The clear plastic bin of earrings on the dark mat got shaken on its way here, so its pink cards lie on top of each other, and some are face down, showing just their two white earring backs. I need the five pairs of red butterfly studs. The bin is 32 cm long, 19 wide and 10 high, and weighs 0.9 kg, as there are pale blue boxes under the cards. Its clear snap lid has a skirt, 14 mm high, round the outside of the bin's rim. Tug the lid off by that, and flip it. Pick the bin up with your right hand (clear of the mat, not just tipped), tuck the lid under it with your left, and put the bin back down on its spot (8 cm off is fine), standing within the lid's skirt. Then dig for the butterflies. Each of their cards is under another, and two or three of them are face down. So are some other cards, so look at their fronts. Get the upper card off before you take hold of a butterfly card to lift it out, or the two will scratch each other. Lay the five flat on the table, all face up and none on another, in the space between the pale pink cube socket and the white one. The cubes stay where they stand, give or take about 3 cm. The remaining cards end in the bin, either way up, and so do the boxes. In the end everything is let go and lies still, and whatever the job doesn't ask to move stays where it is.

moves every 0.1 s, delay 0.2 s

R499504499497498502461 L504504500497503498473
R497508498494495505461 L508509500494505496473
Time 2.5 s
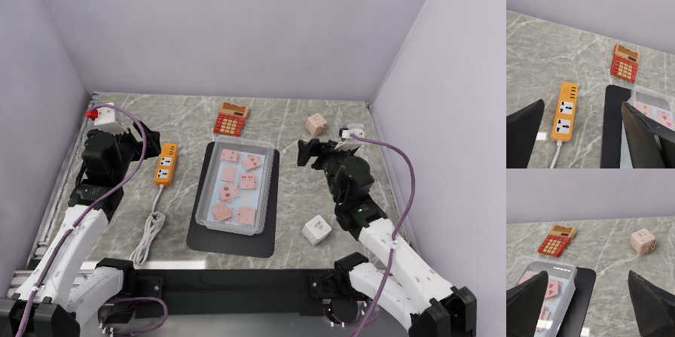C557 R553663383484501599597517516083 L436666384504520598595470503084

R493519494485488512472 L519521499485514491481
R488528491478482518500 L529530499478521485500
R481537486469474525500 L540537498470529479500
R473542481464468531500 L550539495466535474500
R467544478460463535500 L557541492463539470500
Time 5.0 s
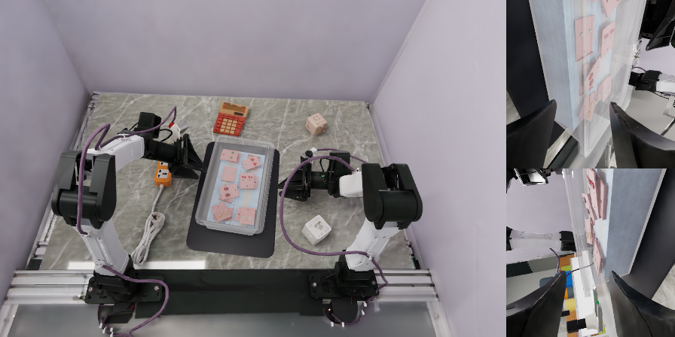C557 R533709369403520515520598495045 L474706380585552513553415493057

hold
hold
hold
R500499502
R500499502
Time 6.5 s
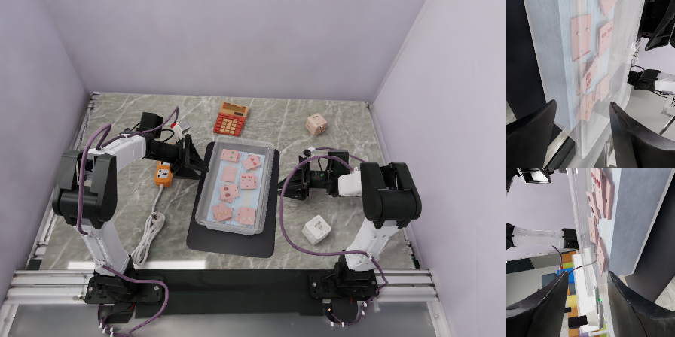C557 R532708369403518513518598495040 L476705380585551512552415493057

R494505507501504498500 L512511501500497502500
R498504506501504498500 L508509502500496502500
R500504505501504498500 L504507502501497502500
R500505504500504498500 L502506501501497502500
R500505504500503498500 L501500501501498504500
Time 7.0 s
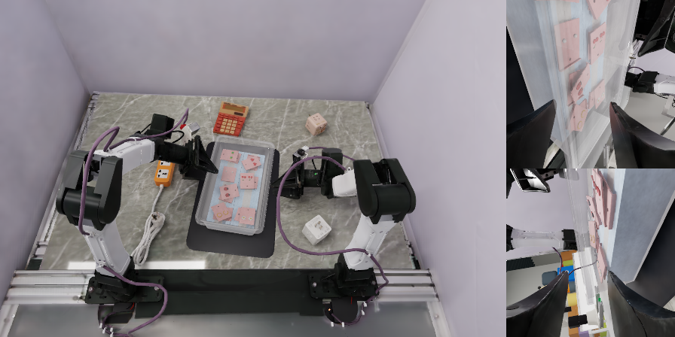C557 R528709370402518512517598495040 L482706379585551511552415493057

R501505503500503498500 L501494500501498506500
R501505502500503498500 L501488500502498508500
R501504501 L501481501503498509500
R500503500 L501476501504499509500
R500502498 L502471501505499508500
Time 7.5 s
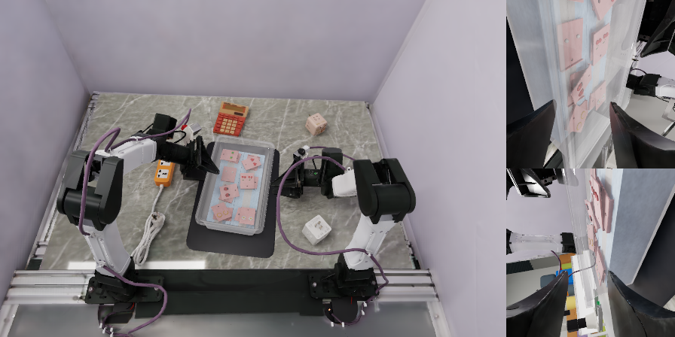C557 R528709372403519514519598495040 L483706379583555511556417495057

R500502497 L504469501506500506500
R500501498 L507470500506500504500
L512473499506501502500
L516475499506501499500
L516476499505501497500
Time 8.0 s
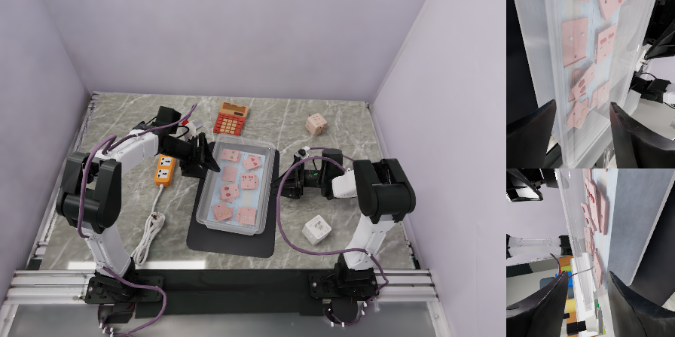C557 R528710371403520515520598495040 L482704379575565512566425496057

L516477499505501496500
L514476500505500495500
L513476502506500495500
L512476502506500495500
L511476502506501494500
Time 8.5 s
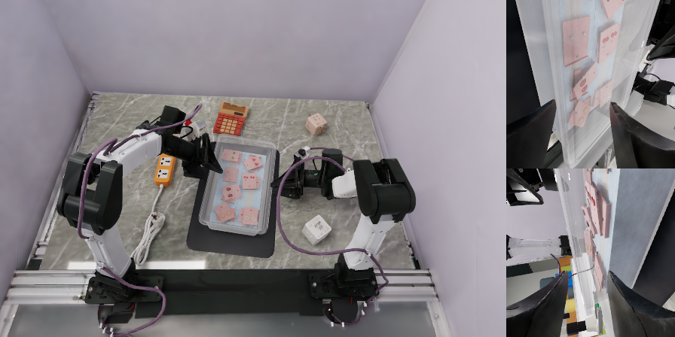C557 R528710371403520515520598495040 L484704378573567511568427496057

L511475502506501494500
L512475502506501494500
L511477503506501494500
L508481503505501495500
L505488504504501496500
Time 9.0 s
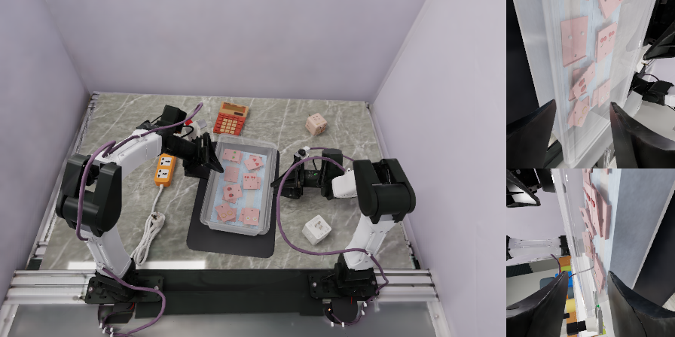C557 R528710371403520515520598495040 L485702378573567512568427496057

L502494505502501497500
L501499504
L500501502
L496509500
L493514498497498504500
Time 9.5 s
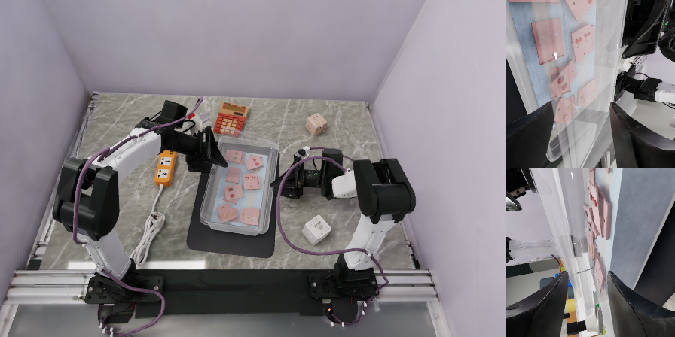C557 R528710371403520515520598495040 L488695379578561515562422490057

L493515498497498505500
L494515498497498505500
L494515497497498505500
L494515497497498505500
L495513497497499504500
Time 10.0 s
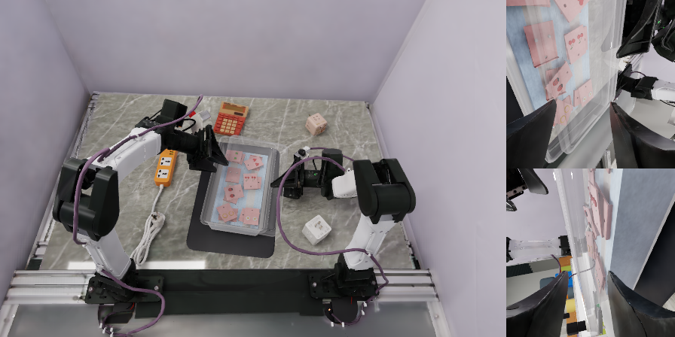C557 R528710371403520515520598495040 L489694379579559515561421489057

L497509498498499503500
L498506499
L499505499
L499504498
L500502499
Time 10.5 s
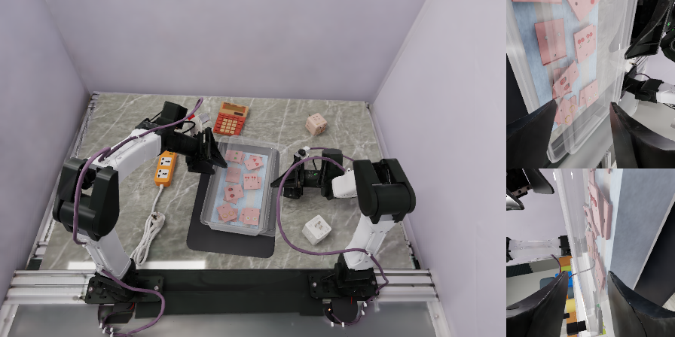C557 R528710371403520515520598495040 L488696379577562515564423491057

L500502499
hold
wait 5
R503499499 L498499500
R506499499 L495498501
R512499498 L489495502
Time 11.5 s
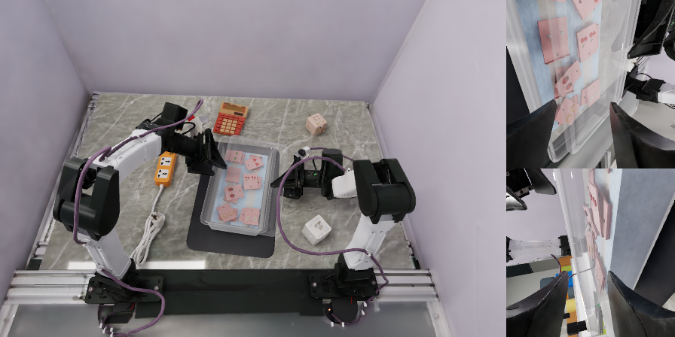C557 R528710371403520515520598494040 L488697378576563514564424492057

R518499499 L482492503
R519497500 L478488504
R518495501504500501500 L477484504
R511494500505499501460 L481480503502502499500
R507493500505499501460 L485477501503503499500
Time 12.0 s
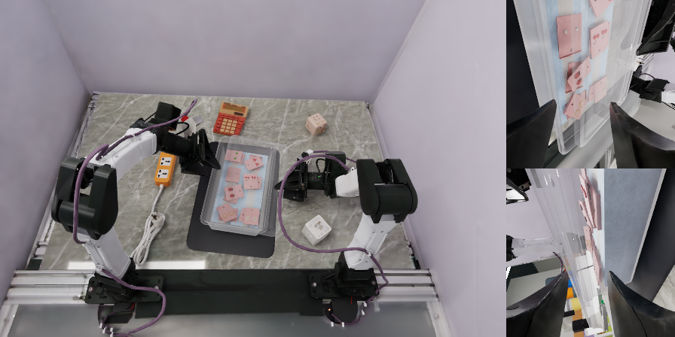C557 R532712370403521514519598490040 L482699379574565514566425494057

R504494501505500500474 L488477497504503502500
R504502501502502497484 L490477494504502504500
R504499501501502497484 L488476493505501507500
R505496501501502497484 L485472493507499509500
R504486501501503497490 L482469493509499511500
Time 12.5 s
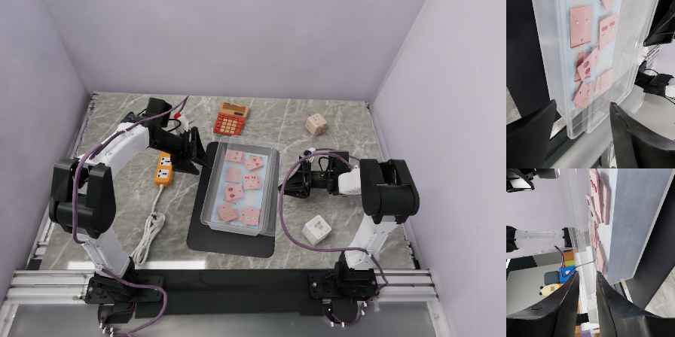C557 R534709370402517512516598494016 L476697378572568512569428494057

R503476502501503498490 L481469493510499512500
R501463502501502498490 L480471493510499513500
R498455503501502498490 L480473493509498514500
R495445502505500499490 L480474492508498515500
R493438500510499499487 L480474491508498515500
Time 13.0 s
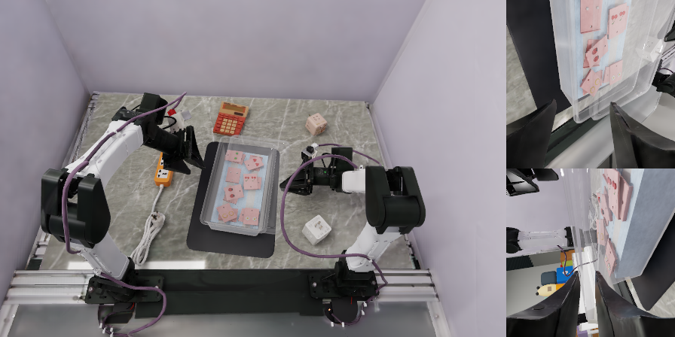C557 R534702370402518513517598497014 L471691374563576516578438490057

R489428498518497499488 L480474491508498515500
R488420497525496499488 L480474490508499514500
R486419497537495499490 L481474490508499514500
R486420496546494498490 L481474490508499514500
R485431497559493497490 L481474489508499515500
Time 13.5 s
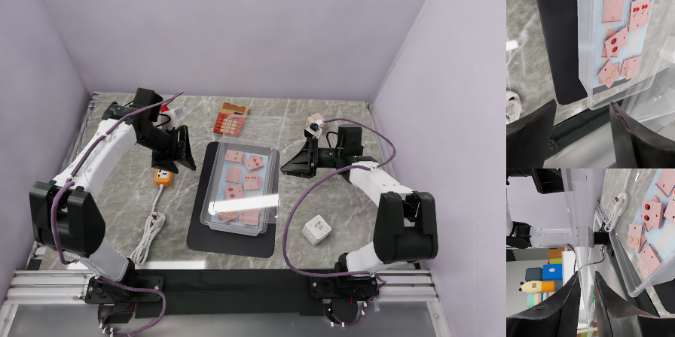C557 R531677370402516513518597517013 L464687371549585520587452490057

R485439498570493495490 L481474489508499515500
R486459499580493494490 L480474489509499515500
R488474501586494493490 L480474489509499515500
R490495503590495493490 L479474489508498515500
R491508507594496493490 L479474490508498514500
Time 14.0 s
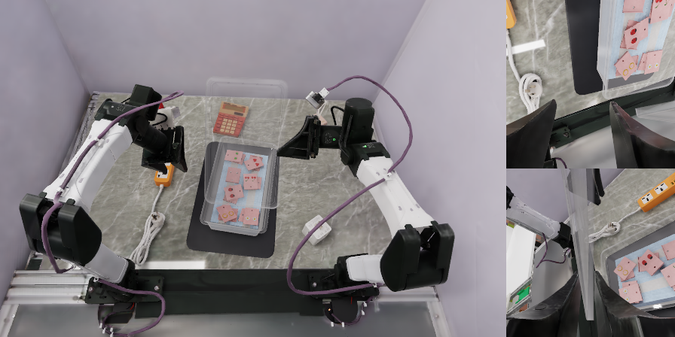C557 R525654367401511510515561578013 L458682368535591524594467488057

R493527508596496493490 L480474490508498514500
R494534511597497493490 L480475490508498514500
R496539514600497493490 L487476493508498514500
R497539514602497493490 L494477497508498512500
R498535514598498494490 L508480506508498510500
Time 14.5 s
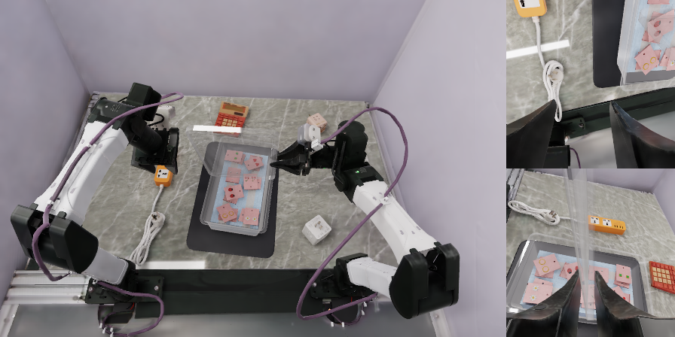C557 R521666364401510508504466594013 L453677364520594528598483487057

R499532513593499495490 L519483513507497507500
R499515513574500497490 L534489522505496505500
R500499510557500499490 L542494528503495503500
R500481508541501501490 L542496528503494502500
R500479506529502502490 L538494526504493501500
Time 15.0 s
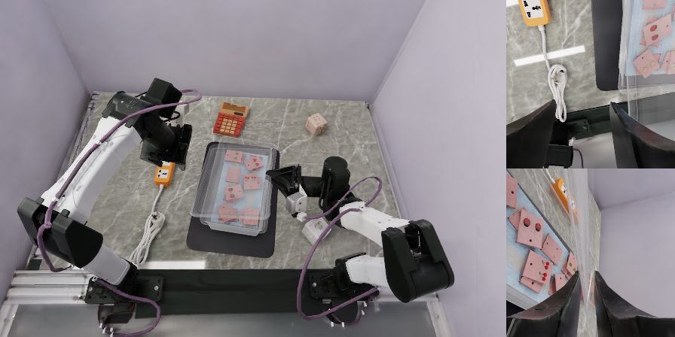C557 R521688366401511509492406533013 L460674367512594532598493482057

R500487504517502502490 L526491520504493500500
R501493503510503502490 L518489515504494500500
R501496502507503501490 L508490509504494500500
R501497502505503501490 L502491505504495500500
R501497502504502501490 L500491502503496500500
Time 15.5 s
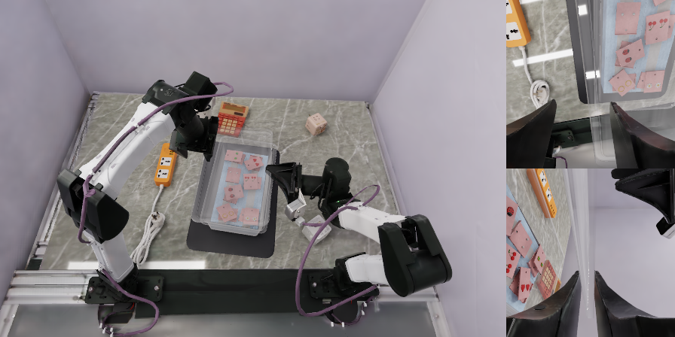C557 R521683367401508510493401507013 L474675375511594532598494483057

R501496502503502501490 L499491502503496500500
R500498501 L499491502503497500500
L499491503504497500500
L499491503504497500500
L500494502503498500500
